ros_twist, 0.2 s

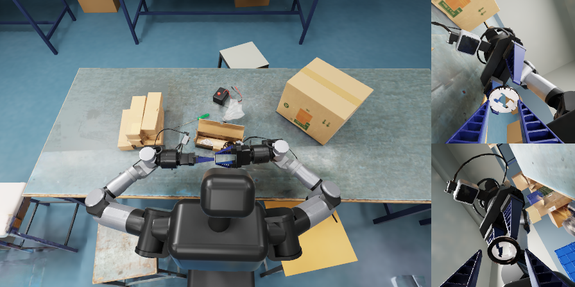R 314 9 193, -6 100 0, -49 -3 -87, 53. L 312 32 193, 7 -100 -1, -50 -4 86, 36. Camera -123 -6 1112, 49 2 -87, 2 -100 -2

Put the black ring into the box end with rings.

right_twist: {linear: {x: 0.003, y: 0.002, z: 0.001}, angular: {x: 0.02, y: 0.03, z: -0.01}}
right_gripper: {position: 0.027}
left_twist: {linear: {x: 0.002, y: 0.001, z: 0.002}, angular: {x: 0.00, y: 0.00, z: 0.00}}
left_gripper: {position: 0.030}
